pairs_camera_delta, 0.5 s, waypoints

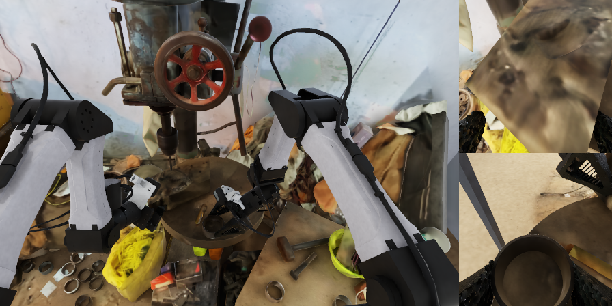R -40 200 692, -84 54 2, -37 -60 71, 61. L -232 141 735, 27 -12 95, 86 48 -18, 94. Camera 623, 6 -77 -63

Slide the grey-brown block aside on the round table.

R: position x=+100 y=-51 z=-2 rotation rx=+2.8 ry=+19.3 rz=+14.3 grip=-17 | L: position x=+44 y=-10 z=+23 rotation rx=+1.5 ry=-0.5 rz=-2.3
